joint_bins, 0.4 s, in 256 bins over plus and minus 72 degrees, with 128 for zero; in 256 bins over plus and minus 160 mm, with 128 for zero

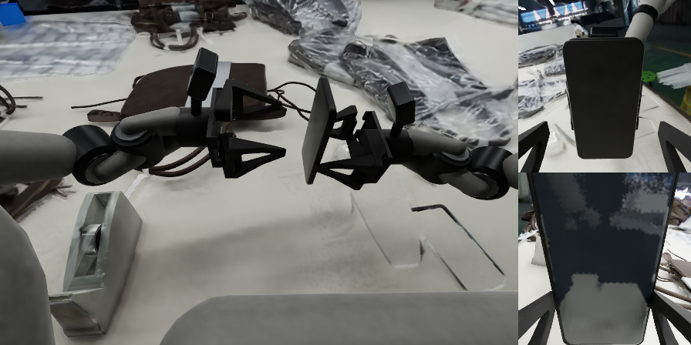R joints -74 65 -101 -105 63 -52 -46, 375 -44 192, 0 100 0, 98 0 19, 78. L joints -73 73 -92 -116 62 -42 -45, 367 28 235, 0 -100 0, -98 0 -19, 89. Torso joints 480. Base. Camera 62 59 452, 70 -2 -71, -2 -100 1

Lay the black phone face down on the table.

128 128 128 128 128 128 128 170 129 116 128 128 122 132 143 254 128 128 128 128
